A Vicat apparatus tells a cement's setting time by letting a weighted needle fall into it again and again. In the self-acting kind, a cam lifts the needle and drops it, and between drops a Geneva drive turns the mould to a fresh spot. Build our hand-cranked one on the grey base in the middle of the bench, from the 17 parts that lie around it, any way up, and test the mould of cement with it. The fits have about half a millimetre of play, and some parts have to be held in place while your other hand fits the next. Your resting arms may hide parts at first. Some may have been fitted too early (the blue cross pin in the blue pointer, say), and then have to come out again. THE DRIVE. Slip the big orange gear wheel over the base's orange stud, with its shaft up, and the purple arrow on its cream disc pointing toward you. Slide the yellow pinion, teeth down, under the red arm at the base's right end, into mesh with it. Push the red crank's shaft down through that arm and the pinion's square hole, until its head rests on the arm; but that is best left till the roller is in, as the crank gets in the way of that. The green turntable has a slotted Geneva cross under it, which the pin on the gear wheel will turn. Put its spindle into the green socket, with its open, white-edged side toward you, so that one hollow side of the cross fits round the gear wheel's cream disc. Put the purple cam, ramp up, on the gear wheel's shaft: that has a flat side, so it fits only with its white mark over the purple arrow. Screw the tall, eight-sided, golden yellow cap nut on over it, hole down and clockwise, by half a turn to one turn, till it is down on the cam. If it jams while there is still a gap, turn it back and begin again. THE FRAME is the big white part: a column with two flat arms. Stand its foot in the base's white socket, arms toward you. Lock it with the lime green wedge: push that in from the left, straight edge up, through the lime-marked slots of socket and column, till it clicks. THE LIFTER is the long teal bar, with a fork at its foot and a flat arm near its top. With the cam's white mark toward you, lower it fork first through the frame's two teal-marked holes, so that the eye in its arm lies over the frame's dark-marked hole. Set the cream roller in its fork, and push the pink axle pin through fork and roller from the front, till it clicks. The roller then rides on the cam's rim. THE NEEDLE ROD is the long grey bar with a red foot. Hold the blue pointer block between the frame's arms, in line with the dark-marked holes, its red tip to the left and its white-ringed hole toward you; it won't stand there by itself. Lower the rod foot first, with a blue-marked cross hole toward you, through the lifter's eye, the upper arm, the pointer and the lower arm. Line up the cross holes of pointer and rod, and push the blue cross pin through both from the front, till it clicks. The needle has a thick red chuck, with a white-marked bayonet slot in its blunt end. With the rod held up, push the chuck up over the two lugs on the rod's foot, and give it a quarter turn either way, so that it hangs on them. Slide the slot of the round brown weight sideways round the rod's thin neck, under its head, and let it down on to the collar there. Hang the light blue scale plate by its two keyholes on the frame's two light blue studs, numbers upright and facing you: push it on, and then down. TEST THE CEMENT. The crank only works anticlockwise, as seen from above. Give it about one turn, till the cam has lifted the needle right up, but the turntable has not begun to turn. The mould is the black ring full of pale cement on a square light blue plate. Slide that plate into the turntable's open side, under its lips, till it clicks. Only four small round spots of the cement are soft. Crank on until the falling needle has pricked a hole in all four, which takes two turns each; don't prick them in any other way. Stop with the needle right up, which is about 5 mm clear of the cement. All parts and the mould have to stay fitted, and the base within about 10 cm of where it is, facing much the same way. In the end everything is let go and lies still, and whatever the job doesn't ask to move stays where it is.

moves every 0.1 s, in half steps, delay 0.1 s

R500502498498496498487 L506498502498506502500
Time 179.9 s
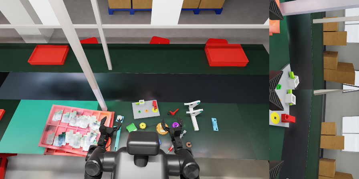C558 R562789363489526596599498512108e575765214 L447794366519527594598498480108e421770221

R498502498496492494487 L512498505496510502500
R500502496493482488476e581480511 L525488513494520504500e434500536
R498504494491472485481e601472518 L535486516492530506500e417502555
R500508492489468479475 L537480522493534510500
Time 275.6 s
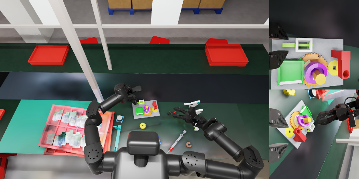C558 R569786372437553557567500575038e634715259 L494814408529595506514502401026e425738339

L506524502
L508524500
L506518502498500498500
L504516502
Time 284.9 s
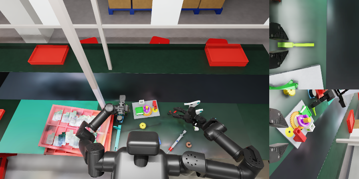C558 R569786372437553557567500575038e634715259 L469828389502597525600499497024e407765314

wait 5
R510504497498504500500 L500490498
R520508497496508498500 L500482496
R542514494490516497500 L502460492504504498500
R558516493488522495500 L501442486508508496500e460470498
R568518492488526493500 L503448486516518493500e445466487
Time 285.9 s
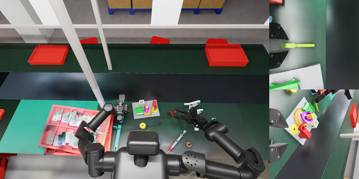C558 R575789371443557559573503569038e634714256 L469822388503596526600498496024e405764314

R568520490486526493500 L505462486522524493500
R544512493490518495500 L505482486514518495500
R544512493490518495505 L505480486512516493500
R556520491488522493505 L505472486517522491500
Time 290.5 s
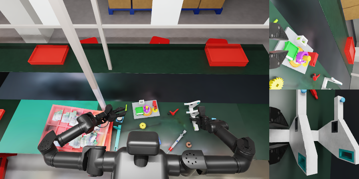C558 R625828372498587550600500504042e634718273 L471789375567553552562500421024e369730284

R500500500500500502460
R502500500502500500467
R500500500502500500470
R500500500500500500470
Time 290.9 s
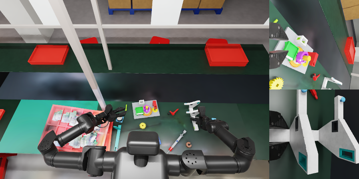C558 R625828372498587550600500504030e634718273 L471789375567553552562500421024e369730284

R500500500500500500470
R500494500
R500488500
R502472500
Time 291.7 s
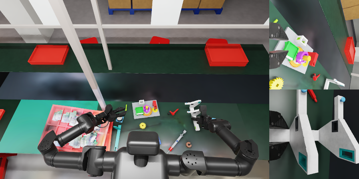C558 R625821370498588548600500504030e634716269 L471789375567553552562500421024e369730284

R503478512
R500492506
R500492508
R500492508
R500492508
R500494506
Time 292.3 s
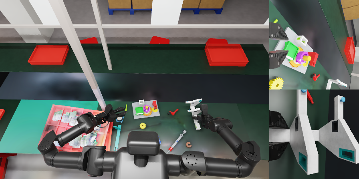C558 R625817371498587549600500504030e634716267 L471789375567553552562500421024e369730284

R500496504
R500498502
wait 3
R486494499504500502490 L506496496496500500500
R470492496506498502490 L512490493492502500500
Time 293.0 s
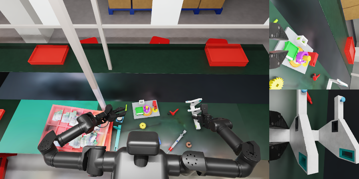C558 R625816372498586551600500504030e634715267 L471789375567554551561499421024e369730284

R447492489510494503490 L521478491488506499506
R433490484514492505490 L527470488486508499506
R433490480514494505490 L525468490486506499505
R433490480514494505490 L527464488486508499505
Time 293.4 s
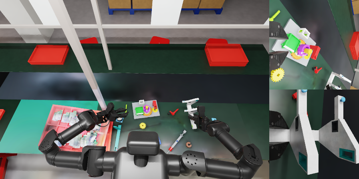C558 R616813371494581558600502507030e634715262 L475787372569558543559491419028e370732286

R431490480514492505490 L529466486484508499500
R427490480514492505490 L529464490484508499500
R453496485508496504490 L516474499492504498500
R451496483508494506490 L518472499492504498500
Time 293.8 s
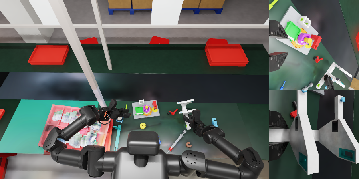C558 R601809369489573567599504513030e634714257 L482781367571563530553479418032e374738293

R441490485512494505490 L525474486484506499500
R425490480514492505490 L529468488482508499500
R451496485508494504490 L516480497490504501500
R449498483506494506490 L516478499490504499506
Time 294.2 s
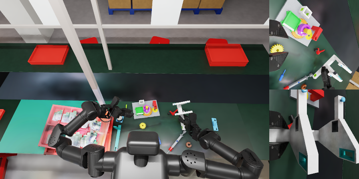C558 R591806367484566574598505517030e634715256 L486776364573565519549469418032e378741300

R437490486512494505490 L523478487482506499506
R421488481514492507490 L529472488482506499505
R447498483508494506490 L518480495490504501500
R449498483508494504490 L518480495490506501500
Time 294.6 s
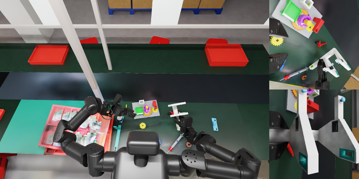C558 R580803366480558579598506521030e634716257 L491773361574566509545460420037e383743307

R437490486512494503490 L525476486482508499500
R419488481514490507490 L529472486480508499500
R447498483508494506490 L516484495490504501500e510476525
R449500483506494504490 L504494502e494476506
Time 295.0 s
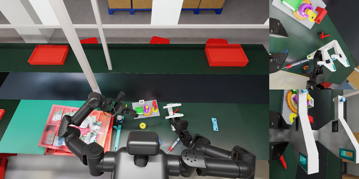C558 R569800364475549584597506525030e634718263 L496768357575566497541451423038e388742315

R437490486512492503490
R421488483514490507490
R449498485508494506490
R449500483508494504490
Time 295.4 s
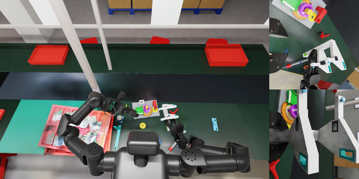C558 R557797362470540587595506530030e633723272 L496768357575567497541450424038e387739316

R439492484514494503490 Le492482498
R419488481514490505490 Le490480499
R449498485506492504490
R449496485508492504490e481522553
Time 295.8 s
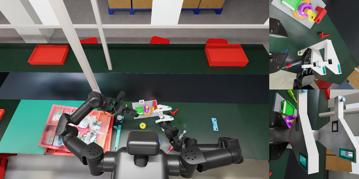C558 R547794360467531589594505533030e631728282 L496767357575567497541450423038e386737316

R439488486514494503490e470532568
R417484483516488505490
R447494487508492504490
R449494487508494504490
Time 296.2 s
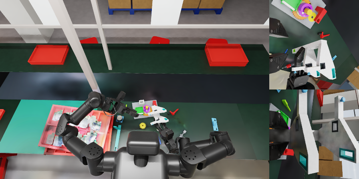C558 R534791358462521590592504538030e625735294 L496767357575567497541450423038e386737316

R439488486514494505490 Le494484498
R425486482516490505490 Le494484498
R449494487510492503490
R457494491508494502490
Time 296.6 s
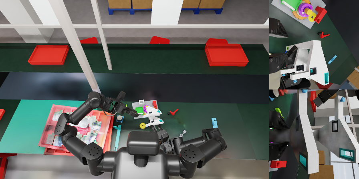C558 R523788356458511590591503542030e619741301 L496767357575567497541450423038e385735316

R461494490508496502490
R459492488508494504490
R469496492506496502490
R476498493
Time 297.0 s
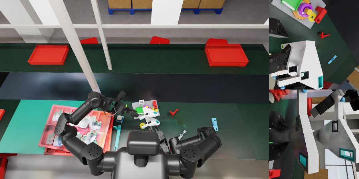C558 R516786354455504589589501545030e614745304 L496767357575567497541450423038e385735316

R478498493504498502490e495518490
R480496493e497520486
R486500493502498500490
R484498493502496500490 Le496488500
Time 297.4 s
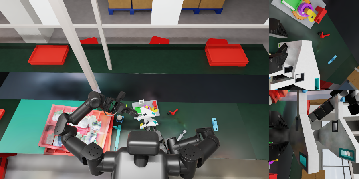C558 R513785354455502589589501545030e613748304 L496767357575567497541450423038e385735316

R480498493504496502490 Le496488500
R486500495
R494502494e501508490
R496502496e505506490
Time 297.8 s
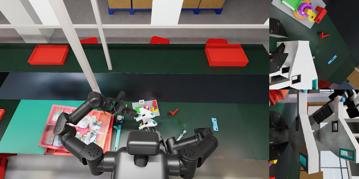C558 R510785354453499588588500547030e612750304 L496767357575567497541450423038e385733315

R498502496
R498502496
R498502496
R498500496
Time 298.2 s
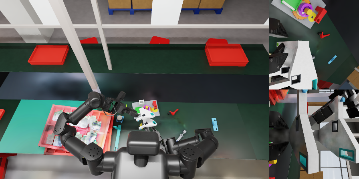C558 R510785354453499588588501547030e612750303 L496767357575567497541450423038e385733315

hold
hold
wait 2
L506504502
L512510501
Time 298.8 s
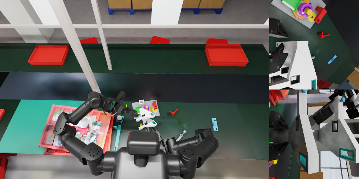C558 R510785353453500588588500547030e612750303 L496767357575567497541450423038e385733315

L524520501
L530526498
L524520497
L518518499
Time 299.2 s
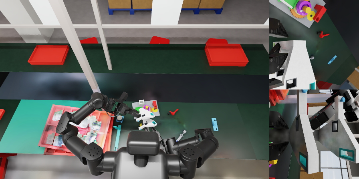C558 R510785353453500588588500547030e612750303 L501770358575566497541451423038e387735317

L518516501
L516516499
L512512501
L510512501
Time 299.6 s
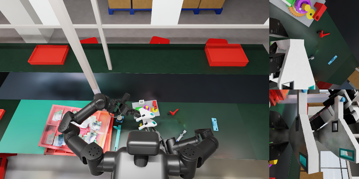C558 R510785353453500588588500547030e612750303 L504773357575566497541450423038e389737319

L510512499
L510512499
L512512499
L508508500
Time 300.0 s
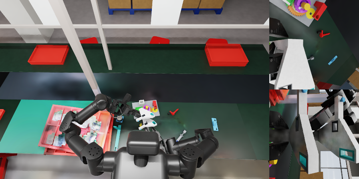C558 R510785353453500588588500547030e612750303 L506775357575566497541450423038e390739319

L502506500
L500502502498498502462
L500502502498498502462
L500502502500500500473
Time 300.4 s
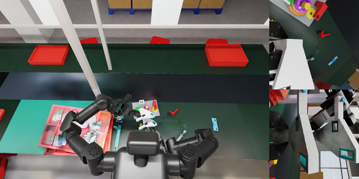C558 R510785353453500588588500547030e612750303 L507776357574567497542450424025e391739320

L502500500500502500479
L502500500498500500479
L500498500500500500479
hold
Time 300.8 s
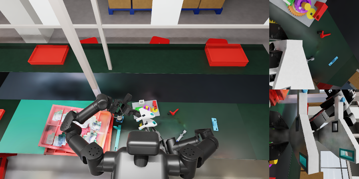C558 R510785353453500588588501547030e612750303 L507776357574567496541450424022e391739320

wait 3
R498500500500500500514
R498500500500500500514
R500500500500500500512
R502502502500500498506
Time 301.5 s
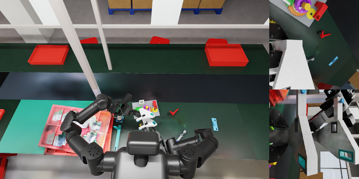C558 R509785353453499588588501547038e612750303 L507776357574567497541451424022e391739320

R502504502
R504506500
R504504500
R502504500
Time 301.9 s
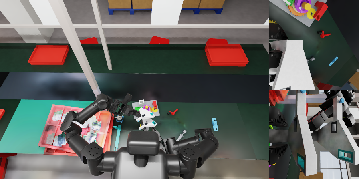C558 R510784353453499588588500547043e612750303 L507776357574567496541450424022e391739320

hold
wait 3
R504500492
R509500483
R520500465
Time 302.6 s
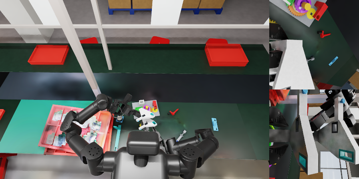C558 R510785352453500588588500547043e613750302 L507776357574567496541450424022e391739320

R527500450
R548504461492498496500 L499498514502502500490
R565504478488494493500e564444438 L498496526506506502490
R573500510487492491500e568424434 L493494549514508505490
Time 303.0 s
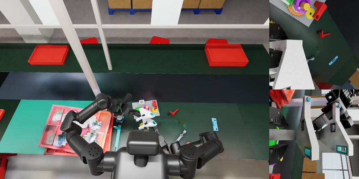C558 R517785344451503587587500549043e619746296 L507776359574567496540451422022e392739321

R572498532487492489500 L492490561516510505490
R569492542489492489500 L492488567516510505490
R567492542489492489500 L492488569518512507490
R567492542489492489500 L490490569518512507490
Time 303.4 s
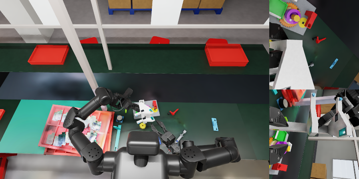C558 R530787349444517581582499557043e630730282 L505774371571570499535463414022e396735326

R569490542489492489500 L490490569518512507490
R569488544489492489500 L490492571518512507490
R567488546489492489500 L492492571518512507490
R565486544491492488500 L490494573518512507490
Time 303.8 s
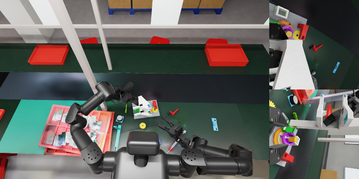C558 R541788355440529575578499563043e634720267 L503771384569573501528475407022e400730330

R565486544491492488500 L492496573518512507490
R567490546489492487500 L492500573520512507490
R563488542491492488500 L494502566518510507490
R542486532498496492500 L495504544510506505490
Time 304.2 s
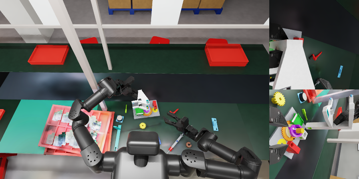C558 R553788362438542566573500569043e634715258 L502769398566575505519490402022e405725335

R534492526498496492500 L504512528506504504490
R529496520494494494500 L509520523
R531492524496496494500 L511524519502500504490
R525494519498496496500 L509522515502500504490
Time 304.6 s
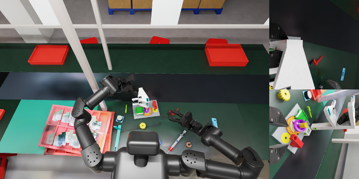C558 R561787367437548561570500572043e634714258 L503771405565576507515496401022e409724337

R519494515498498496500 L507518512502502502490e514516505
R515496513 L505514510e512514503
R511492511500496498500 L507512510502500500490
R513496509498496498500 L507510512
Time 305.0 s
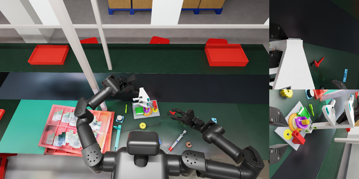C558 R566787370437551559568500573043e634714258 L505774408564576507514498401022e413726338

R515496511498498496500 L505512510
R511496511 L503514510502500502490
R504494508 L500510506
R500496504 L498508502
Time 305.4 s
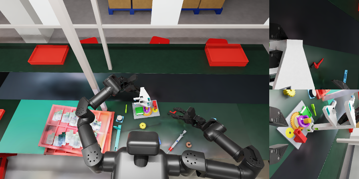C558 R568787371437553557567500574043e634714259 L507775409564576508513500401022e414726339

L498506502
L498506502
L498506502
L498506502
L498504502
hold
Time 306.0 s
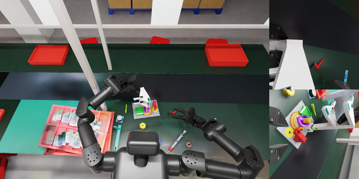C558 R568787372437553557567500574043e634714259 L506775409564577508513500401022e414727339

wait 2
L500508500
L500514500
L500516500
L500516502
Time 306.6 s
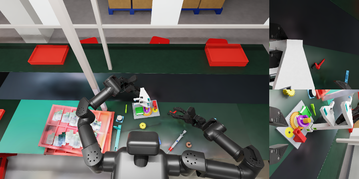C558 R568786372437553557567500574043e634714259 L506777409564577508513500401022e414727339

L500510500
L500510500
L500510500
L500510500
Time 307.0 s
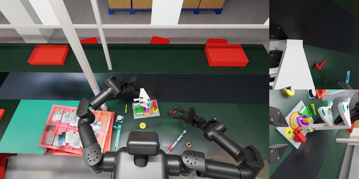C558 R568786372437553557567500574043e634714259 L506779410564577508513500401022e415728339

L500504500
hold
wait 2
L500510500
L500522500
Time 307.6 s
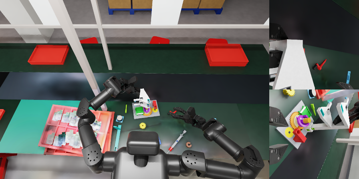C558 R568786372437553557567500574043e634714259 L506781410564577508513500401022e415729338

L500528500
L500522500
L500516500
L500510500
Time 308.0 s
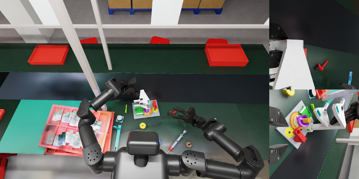C558 R568786372437553557567500574043e634714259 L506785410564577508513500401022e415731338

L500510500
L500514500
L500516500
L500514500
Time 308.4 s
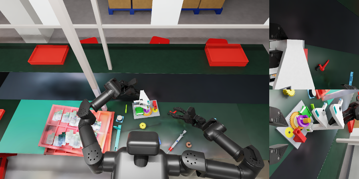C558 R568786372437553557567500574043e634714259 L506787410564577508513500401022e415732338

L500508500
hold
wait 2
L500502500500500500514
L500502500500500500510
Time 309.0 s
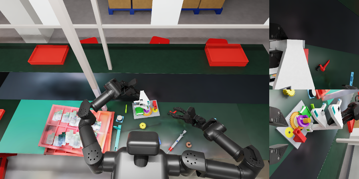C558 R568786372437553557567500574043e634714259 L506788410564577508513500401022e415733338

L500502500500500500508
hold
hold
hold
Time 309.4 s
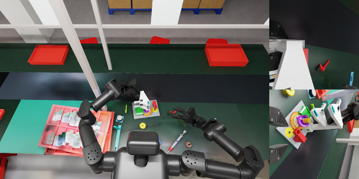C558 R568786372437553557567500574043e634714259 L507788410564576508513500401030e415733338

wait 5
L492492498
L486484499
L474464498
L464448494
L458434494
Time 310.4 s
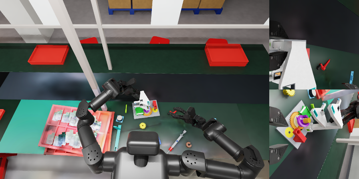C558 R568786372437553557567500574043e634714259 L502785409564577508513500401030e412731337

L459430490502498500500
L489410481502486496500
L514396469502476494500
L516410465504472494500
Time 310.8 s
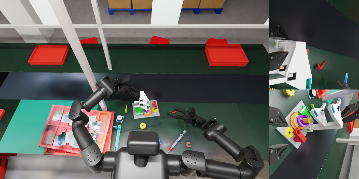C558 R568786372437553557567500574043e634714259 L497770406564576513522499402030e404726334

L500436468502468496500e485516489
L478486471496466500500e487536487
L469516476492466500500
L455542483490468503500
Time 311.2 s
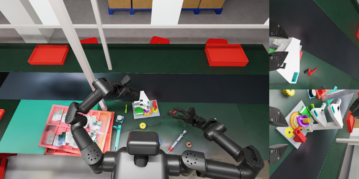C558 R568786372437553557567500574043e634714259 L495762401559576528546498411030e401729331

L453548487492470504500
L465540490492478502500e479514481
L469538490492482502500e473500480
L452552499494476506500
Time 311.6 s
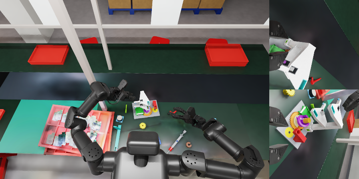C558 R568786372437553557567500574043e634714259 L487770398551579535562494422030e398736327

L457556493492478504500
L459556488490478505500
L459554490490476505500e475502475
L461554492490476505500e475498477
